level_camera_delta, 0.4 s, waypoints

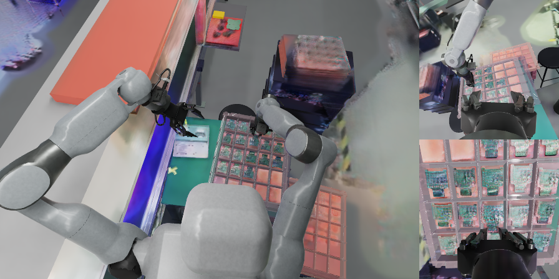R 265 1136 669, 4 99 16, -97 1 23, 28. L -26 760 479, 66 75 2, -31 30 -90, 73. Camera 1244, 1 87 49, 100 -2 0

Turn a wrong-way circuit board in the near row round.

R497500502500498501472 L500500500500500500501
